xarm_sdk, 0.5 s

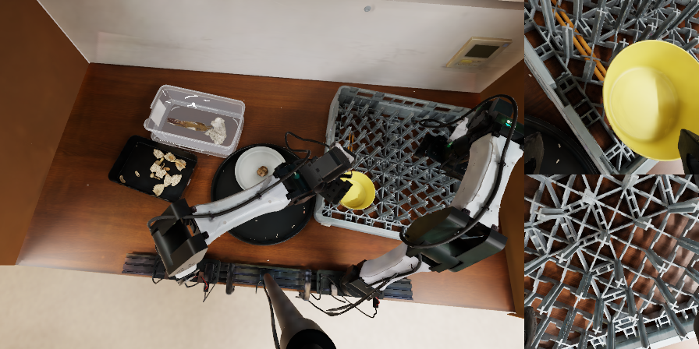R 345 -435 210, 13 -7 -99, -48 -88 0, 93. L 277 -159 198, 36 -55 -75, -65 -72 22, 81. Camera 26 31 905, 33 2 -94, 9 -100 1
right.set_servo_cartesian([345.3, -434.9, 209.9, 180.0, -8.6, -28.5])
right.set_gripper_position(848)
left.set_servo_cartesian([277.1, -158.7, 197.7, 163.9, -38.4, -32.0])
left.set_gripper_position(741)

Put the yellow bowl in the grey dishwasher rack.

right.set_servo_cartesian([345.4, -435.0, 209.9, 180.0, -8.7, -28.5])
right.set_gripper_position(846)
left.set_servo_cartesian([264.7, -137.8, 221.1, 162.7, -39.7, -30.7])
left.set_gripper_position(847)
